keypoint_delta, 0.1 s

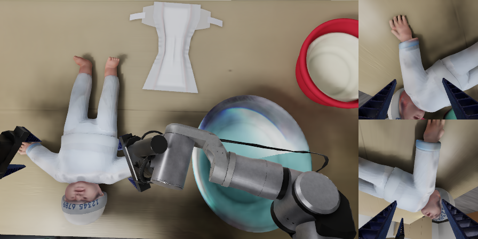R -155 828 -5, -45 89 -3, 33 14 -93, 85. L -438 850 24, 21 98 4, 54 -15 83, 86. Camera 970, -1 99 14, 100 1 0

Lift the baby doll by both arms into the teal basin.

R500512499500500504504500496 L496502499498501492506497496
